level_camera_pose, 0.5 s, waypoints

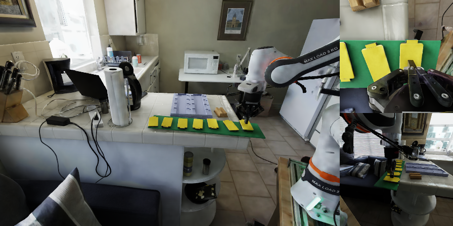R 385 411 729, 1 100 0, 99 -1 -16, 0. Camera 460, 0 45 89, 100 -1 0
R596603432501600500599499484000

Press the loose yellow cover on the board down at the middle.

R597609431502600499599498484000
